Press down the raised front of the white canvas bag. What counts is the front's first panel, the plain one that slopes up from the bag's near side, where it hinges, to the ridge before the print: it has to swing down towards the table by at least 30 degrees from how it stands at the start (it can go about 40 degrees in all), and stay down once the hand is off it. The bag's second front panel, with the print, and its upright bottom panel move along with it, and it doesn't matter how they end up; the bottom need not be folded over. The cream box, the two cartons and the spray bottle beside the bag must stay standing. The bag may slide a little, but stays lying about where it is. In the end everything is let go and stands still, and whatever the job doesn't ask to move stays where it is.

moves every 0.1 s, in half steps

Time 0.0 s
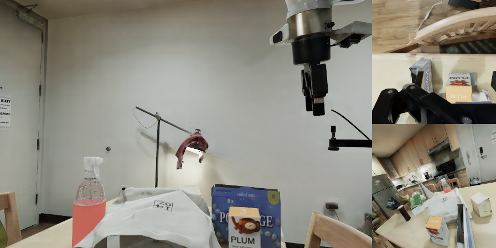C498 R573491386514598515470518406088e654397302

R477506505500498502460
R454512509497496506460
R427518515497494508460
R406524520495492509460
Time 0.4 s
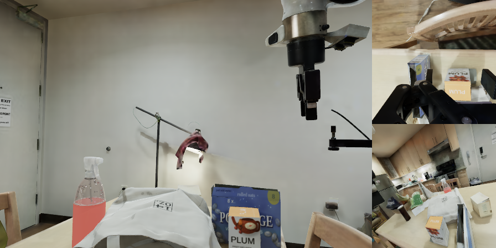C498 R569492387512598515470518406067e652396303

R402524521495492509460
R399526525495492509460
R397526527495490509460
R395526526493490509461
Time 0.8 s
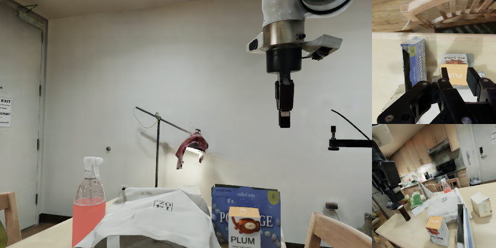C498 R555496389507599513473515405026e642396311

R416520522495492507470
R414522523495492509479
R410524523495490509488
R401526523494490511500
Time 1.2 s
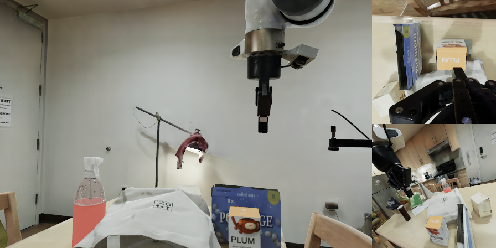C498 R543500392502599511475512404000e633396316

R418522520495490509500
R416524522495490509500
R412526523495490509500
R401530523495490509500
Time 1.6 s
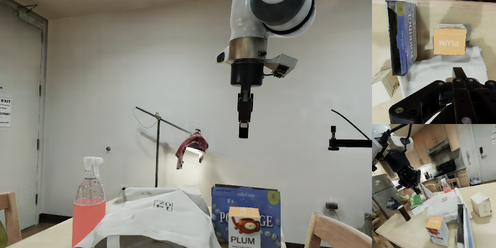C498 R532503394498600509478509403000e625398321

R416526520497492508500
R414530521497490510500
R410532521495490509500
R401532523494490511500
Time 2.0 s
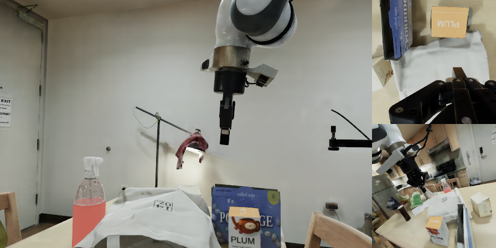C498 R521508397494600507481506402000e616402325

R418526522497492510500
R415532524497490510500
R414534521497490510500
R414534521495490509500
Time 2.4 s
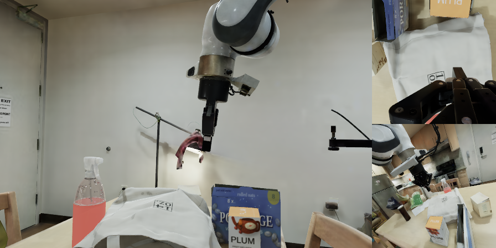C498 R511512399490599506483504401000e609405329

R420532520495492509500
R440522519497494508500
R449520518497494508500
R455516515497494508500
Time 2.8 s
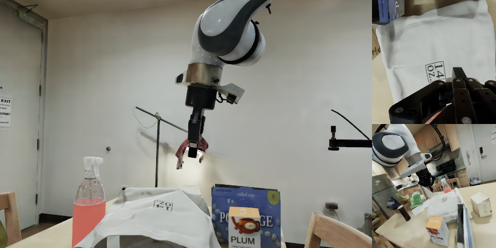C498 R502516400487599504486502401000e603410333

R459514514497494508500
R464514513499494506500
R468512513499494506500
R470512512497496506500
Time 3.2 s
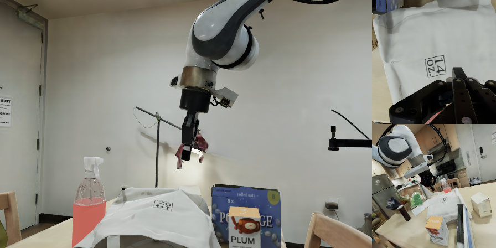C498 R498518401486599503487501401000e600412335

R470510512497496506500
R472510512497496506500
R474510510497496506500
R481508507497496506500
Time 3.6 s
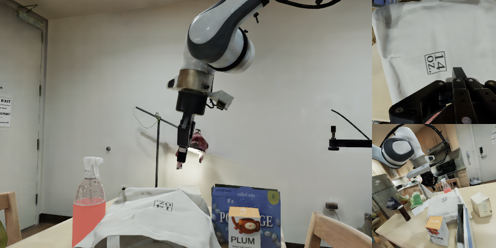C498 R496519402485599503488501401000e598414336

R485504506
R489502506
R489500506
R491500505
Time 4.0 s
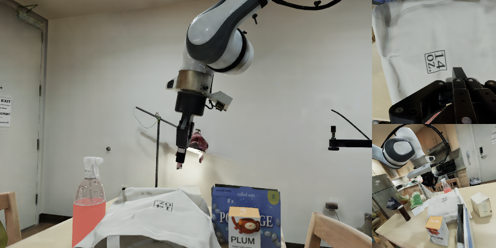C498 R495519402484599502488500401000e598414336

R491502505
R493502505
R495502503
R496502501
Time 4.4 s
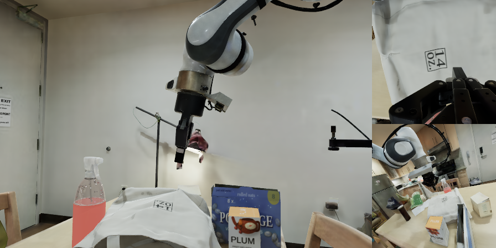C498 R494520403483598501489499401000e598415337

hold
hold
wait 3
R503518509501500496500
R506538515501500494500
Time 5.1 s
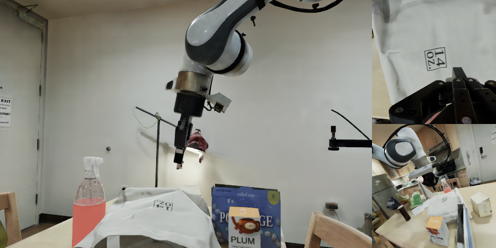C498 R494520403483598501489499401000e597415337

R506566525500500490500
R507584533500500486500
R505576535502500486500
R505580535502500486500
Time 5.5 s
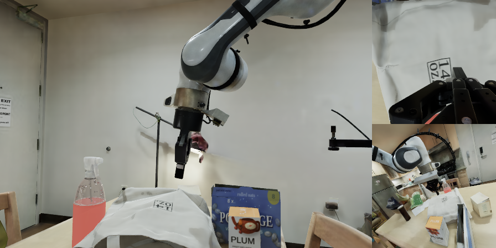C498 R494531405487599499488498401000e593421341

R505582533502498484500
R506570529504498484500
R506570525504498484500
R507570521504498484500
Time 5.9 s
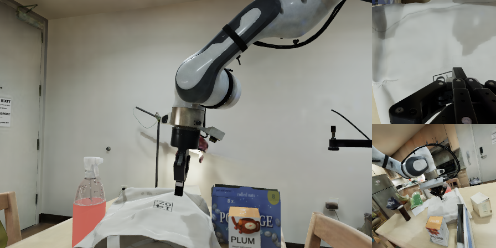C498 R494543408491600498489498401000e588428345

R503570519504500486500
R498570516504500488500
R494568515505500491500
R490568515505500493500
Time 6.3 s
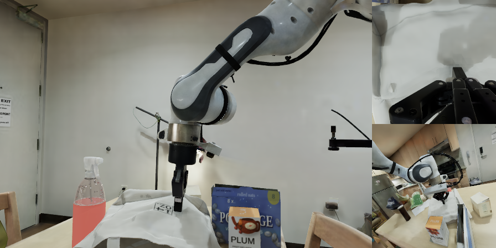C498 R494553409494600497489497401000e584434347

R488566512507500493500
R488568510507500495500
R491568509507500495500
R493566507505502495500
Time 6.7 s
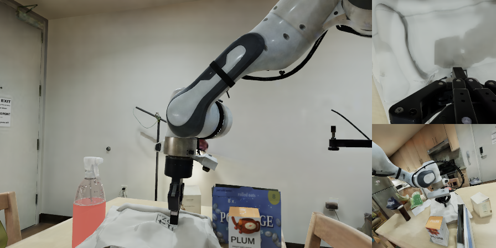C498 R491562409494600498490497401000e581441349

R495560507505502493500
R495554507505502493500
R495544505505502495500
R495538505507502495500
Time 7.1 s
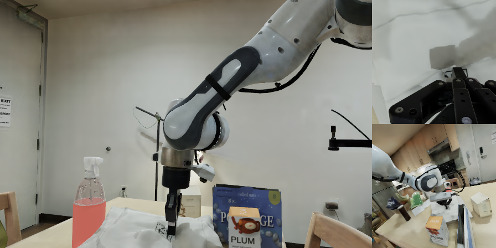C498 R490568410494600498490497401000e579445350

R501530504507502495500
R504530503505502493500
R506502503505502493500
R508474501505502493500
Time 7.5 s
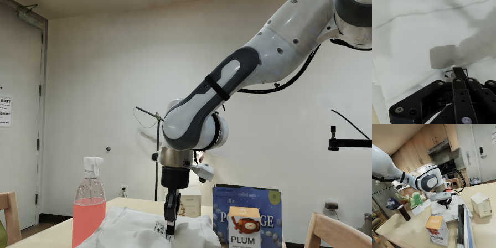C498 R489568410494600498490497401000e579445350

R512436500505502493540
R518398501505502493540
R531368497503502492540
R546352493503502490540
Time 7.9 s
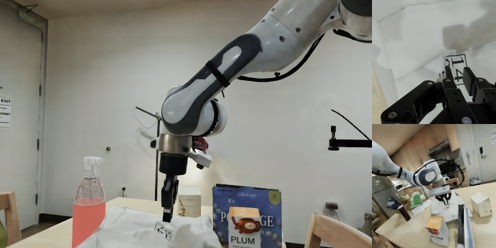C498 R487559411492600499491498400021e580442349

R566352490502504488540
R583360486502504488540
R589384485502504488540
R590404483502502488540
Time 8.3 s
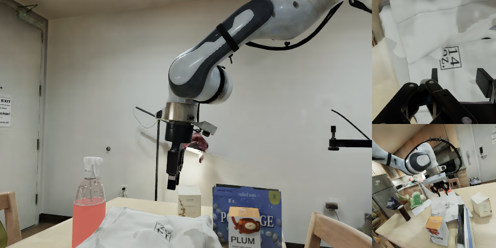C498 R491536412492600500490499401059e587430346

R576440481502502488534
R562468481502502488525
R551488483502500488517
R543498486502500488508
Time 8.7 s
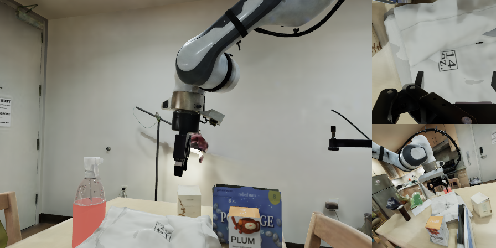C498 R495531411492600499489499401089e591424344

R538498490502500490500
R536494491502500490500
R529492492501502492500
R521490493501502494500
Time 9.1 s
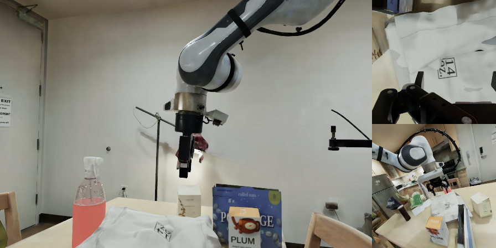C498 R499531411496600499490499400089e592423344

R511492494
R503496496
hold
R496504499
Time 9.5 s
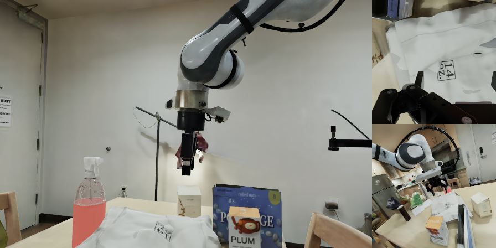C498 R500530410497600500489499401089e592422343

R496504501
R495504503
R495502503
R495502503
R495502503
R495502503
R495502503
R495502503
R495502503
R495502503
R495502503
R495502503
R495502503
R495500503
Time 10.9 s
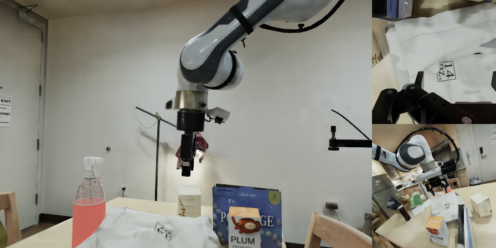C498 R500531410497600500489499401089e592422343

R497500504
hold
hold
hold
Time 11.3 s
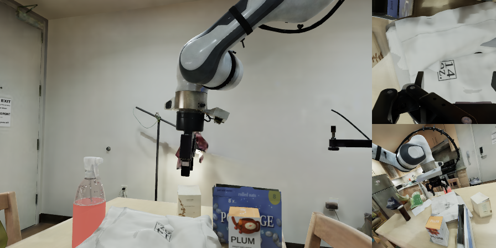C498 R500531410497600500489500401089e592422343

hold
hold
hold
hold
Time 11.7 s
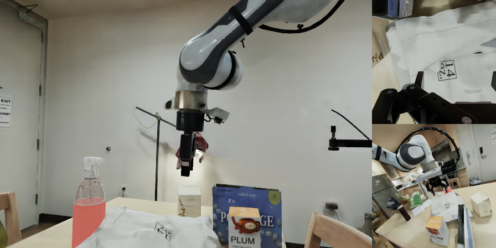C498 R500531410497600500489500401089e592422343

hold
hold
hold
hold
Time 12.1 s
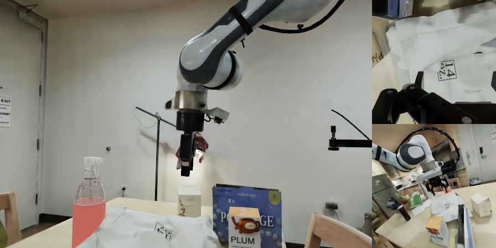C498 R500531410497600500489500401089e592422343

hold
hold
hold
hold
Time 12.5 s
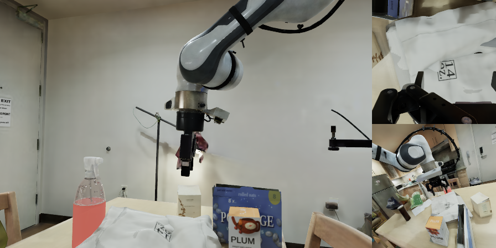C498 R500531410497600500489500401089e592422343

done
